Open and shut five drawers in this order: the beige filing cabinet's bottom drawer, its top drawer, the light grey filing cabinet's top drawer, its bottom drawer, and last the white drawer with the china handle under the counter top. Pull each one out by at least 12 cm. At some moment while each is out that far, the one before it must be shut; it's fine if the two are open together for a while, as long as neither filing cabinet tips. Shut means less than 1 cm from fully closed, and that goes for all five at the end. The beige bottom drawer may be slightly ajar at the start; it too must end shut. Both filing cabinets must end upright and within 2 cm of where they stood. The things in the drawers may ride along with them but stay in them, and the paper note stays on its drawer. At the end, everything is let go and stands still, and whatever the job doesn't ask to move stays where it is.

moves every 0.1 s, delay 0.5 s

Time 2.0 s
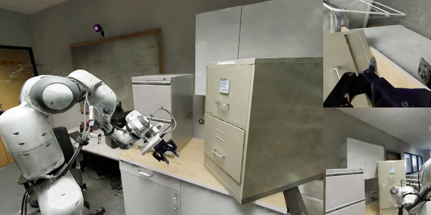C514 R516625443569572490429570512069e414515369

R551504525502490486494
R552504526502489486494
R550504524502490487495
R551504524502490487500
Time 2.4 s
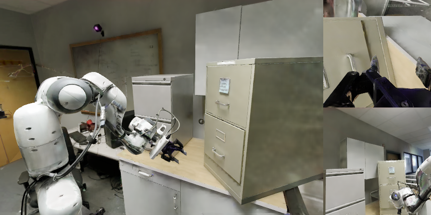C514 R528625449580560498440580505064e422517375

R552503524502489486500
R551502523502490486500
R548502522502491486494
R544502520502492487494
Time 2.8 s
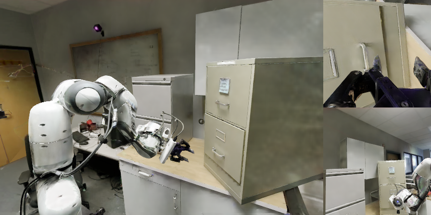C514 R541626454588547507453588500058e430521381

R539501519502493489500
R534501516502494491500
R529499514501495492500
R523498511501496494500
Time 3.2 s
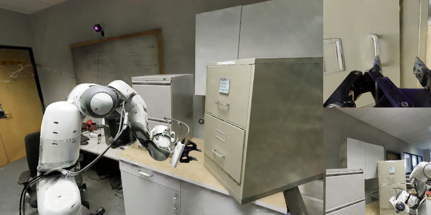C514 R554627460592535517465594496056e438525386

R519498509501497495500
R518498508502497495500
R517497507502497495500
R518498506501497495500
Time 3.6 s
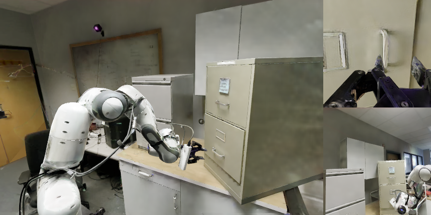C514 R562628463594526523475597495052e444529390

R518498506501497496500
R517498506501497496500
R514498505502498497500
R511498504502499498500
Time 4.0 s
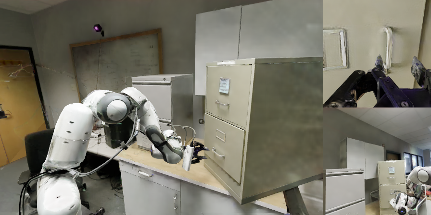C514 R565628465594522526479598494052e446531392

R509498503
R508497503
R507496503
R507496503
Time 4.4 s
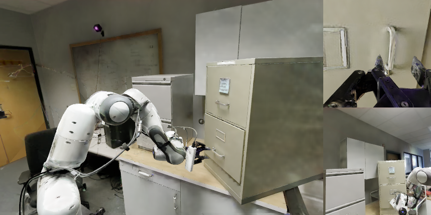C514 R568628466594519528482598494052e448533393

R506498502
R505499501
R503500500
hold
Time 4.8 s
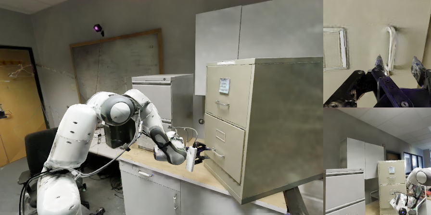C514 R568628467594519528482598494052e449533393

hold
hold
hold
R504501501
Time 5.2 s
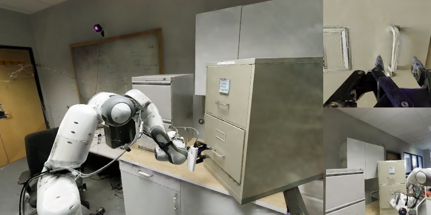C514 R570628467594518529483598495052e449534393

R509502502
R518505504
R525509505
R526511505
R524512506
R519510506
R515508507
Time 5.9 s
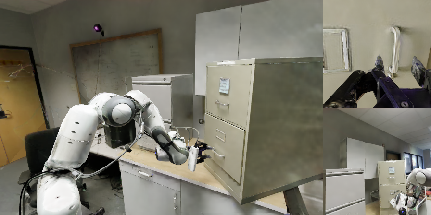C514 R572628467594517529484599495052e451535394

R510505506499499502460
R505504504499499502460
R502503503499499502460
R500503502499499503462
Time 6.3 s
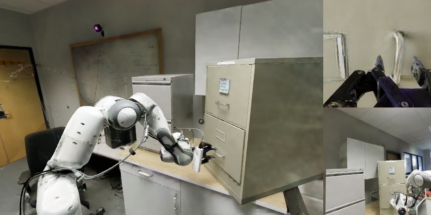C514 R579630468595516528485599496052e454539395

R500503502499499503472
R500503501499499502482
R500500501499499501490
R500500501499499501490
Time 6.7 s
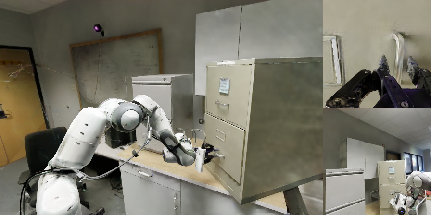C514 R581630469595515528485599496029e456541396

R500500501499499501490
hold
hold
hold
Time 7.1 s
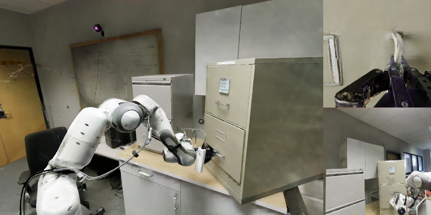C514 R581631469594516529484599496011e456541396

hold
R491500498
R482500496
R469500491
R455500487
R443500483
R433500480
R427500479
R424500478
R423500477
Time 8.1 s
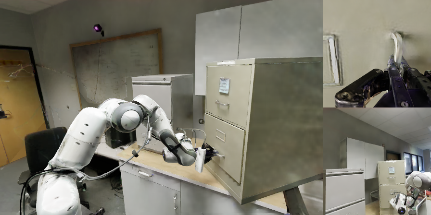C514 R580631469594517529484599495011e455540396

R423500477
R426500478
R429500478
R436500480
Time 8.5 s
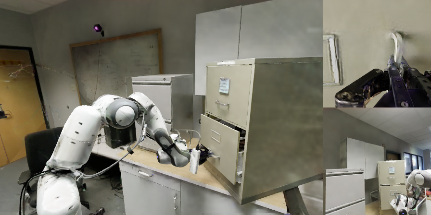C514 R570631466594516529484599495011e450535394

R442500482
R467499490
R490499496
R510499502
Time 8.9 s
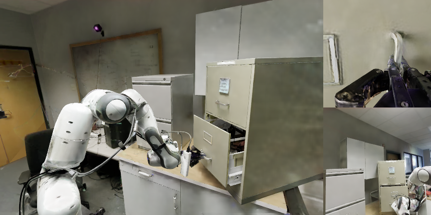C514 R557631462594517530484599495011e444529391

R524499507
R538499511
R551499515
R559499518
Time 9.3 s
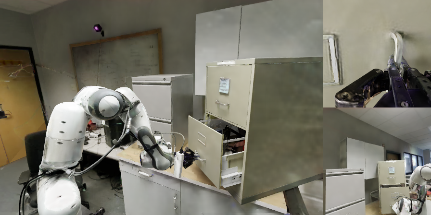C514 R550631460594517530484599494011e440527389

R564499519
R564499519
R562499519e530531520
R554499516e526528518
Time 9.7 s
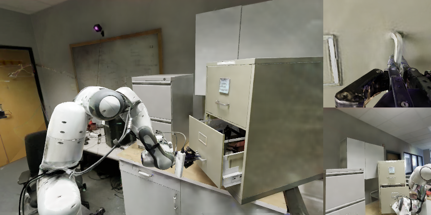C514 R554631461594519530482598495011e442528390

R546499514
R536500511
R529500509
R522500507
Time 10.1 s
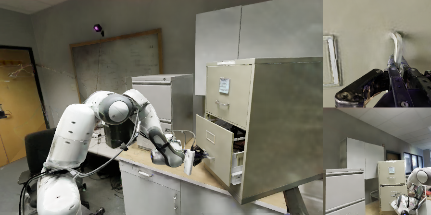C514 R568631465594519530482598495011e449533393

R518500506
R516500505
R515500505
R515500505
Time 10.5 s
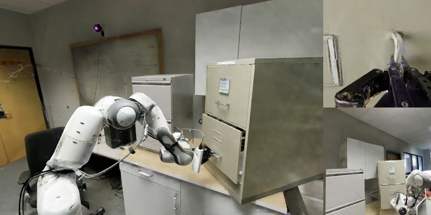C514 R578631468594519530482598495011e454538396

R514500505
R514500505
R514500505
R514500505
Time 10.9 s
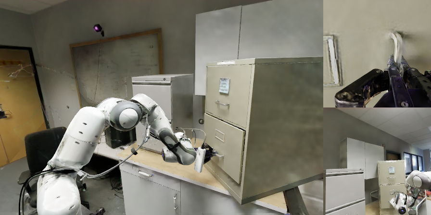C514 R580631469594518530482598495011e455540397

R514500505
R514500505
R514500505
R515500505
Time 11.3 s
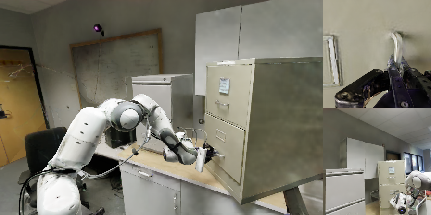C514 R582631469594518530482598495011e456541397

R515500505
R516500506
R516500506e506512509
R511500504e502508508
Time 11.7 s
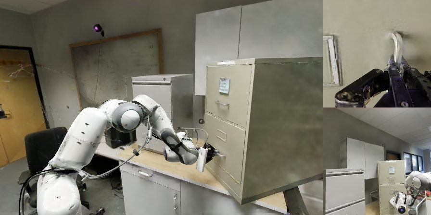C514 R583631470594518530482598495011e457542398

R508500503
R505500502
R502500501
R499500500
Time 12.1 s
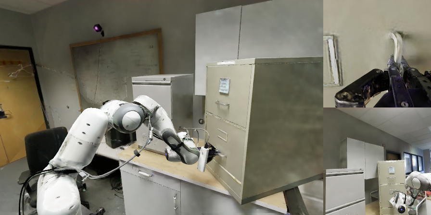C514 R584631470594518530482598495011e457543398

R496500499
R495500499
R495500499501501499539
R495500499501501499540
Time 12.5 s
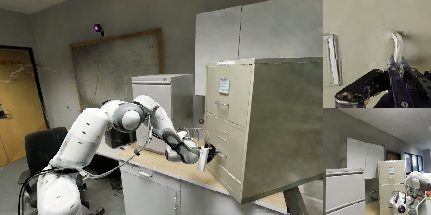C514 R584631470594519530482598494011e457543398

R495500499501501499538
R495500499501501499528
R495500499501501499519
R495500499500501499509
R496499498
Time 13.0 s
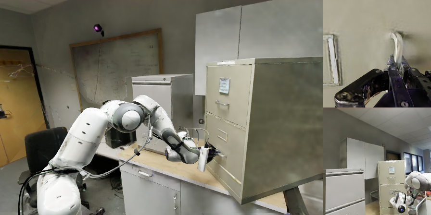C514 R584631470594519530482598494022e457543398

R497499498
R498498497
R499498497
R499498497
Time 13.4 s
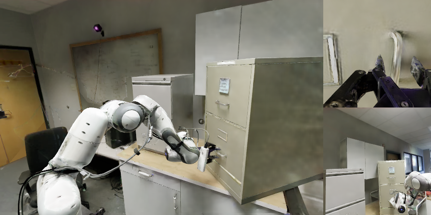C514 R584631471594518530483598494051e456543399

R499497498
R499497499
R499498500
hold
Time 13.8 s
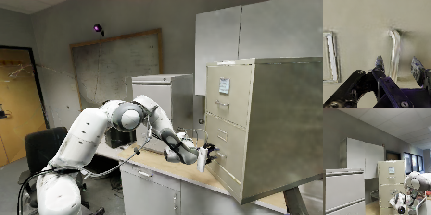C514 R583632470594518530483598494051e456543399

hold
hold
hold
hold
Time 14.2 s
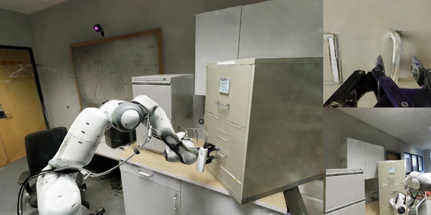C514 R583631470594517529483598495051e456542399

R492500498
R483500495
R471495491
R461488488501501499500
R458483486
R464462488502500496500
R471442489502500494500
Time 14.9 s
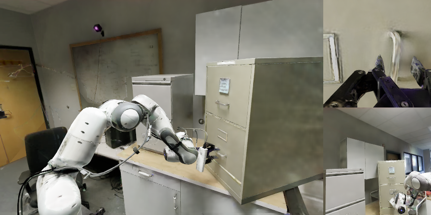C514 R582631470594518529483598494051e454541399

R482426491502500493500
R488418493502500493500
R492416494502500493500
R493419495502500494500
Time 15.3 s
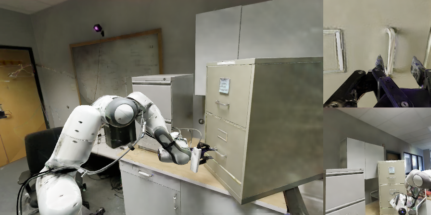C514 R572628467594517529484599495051e448535395

R494422497502499494500
R495423498501499494500
R496424499501499494500
R497424500501499495500
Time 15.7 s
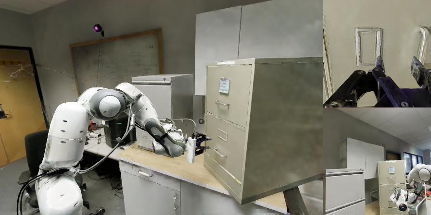C514 R568604466595508529493600498051e440526388

R503424503501499495500
R509424506501499495500
R520444510500499496500
R527465513
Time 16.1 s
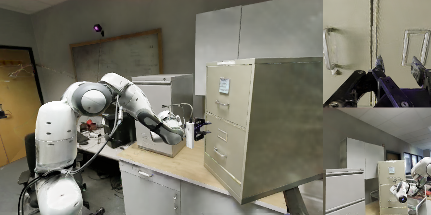C514 R567580464596499528501600501051e432521381

R531484514
R532494515
R531498516
R526500514
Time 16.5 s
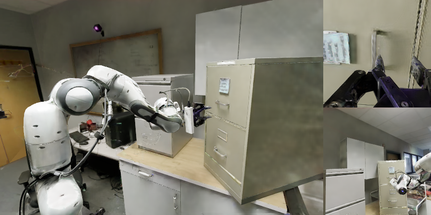C514 R567557464596492528508600503051e427518376

R523500513
R522501511
R522501510
R522501509
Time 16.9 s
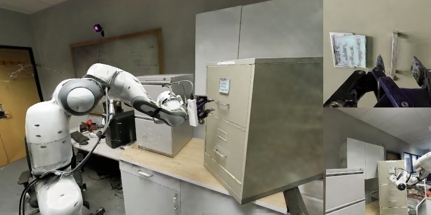C514 R572551465596491528509600503051e429519377

R522502509
R522502509
R519502509
R516502508
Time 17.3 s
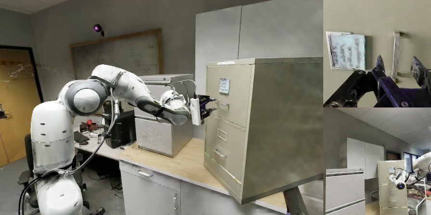C514 R575551467596491528509600503051e431520379

R514502507
R512502506
R512502505
R512502505
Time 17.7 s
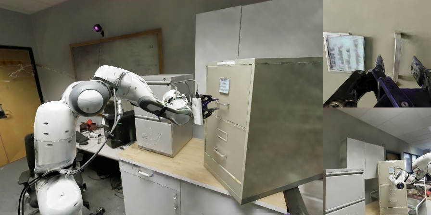C514 R578551468596491528509600503051e433521381

R511501505
R508499505
R504499504
R500498503
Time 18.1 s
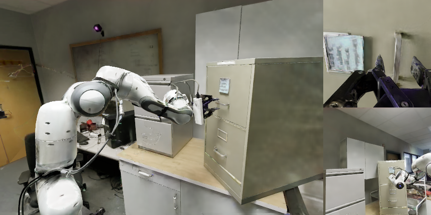C514 R579551468596491528509600503051e434522382

R498499501
R498499500
R498499499
R498499498
